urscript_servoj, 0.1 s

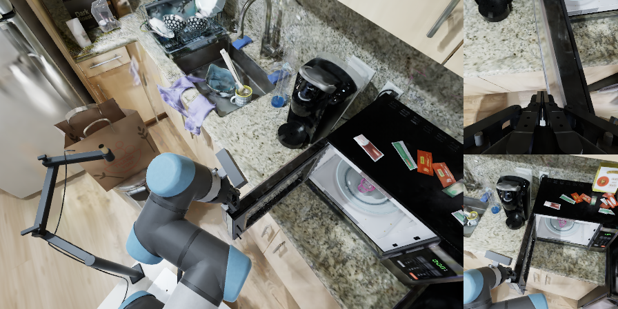R joints -175 -118 119 -116 -104 29, 375 109 284, 42 -20 -88, -45 -90 -1, 1. Camera 163 -30 917, 42 29 -86, 57 -82 0
servoj([-3.0471, -2.0550, 2.0822, -2.0234, -1.8189, 0.5036])
rq_move(251)

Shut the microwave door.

servoj([-3.1203, -2.1020, 2.1116, -2.0194, -1.7873, 0.4357])
rq_move(255)
